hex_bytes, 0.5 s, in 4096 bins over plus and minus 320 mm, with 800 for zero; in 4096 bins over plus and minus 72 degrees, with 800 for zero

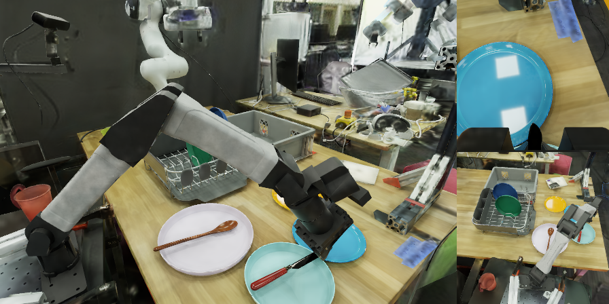R 186 447 410, 53 81 25, 41 1 -91, 14. Camera 487, -2 42 91, 100 4 0

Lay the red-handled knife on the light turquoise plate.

80E8008037FD80B7FDFFF
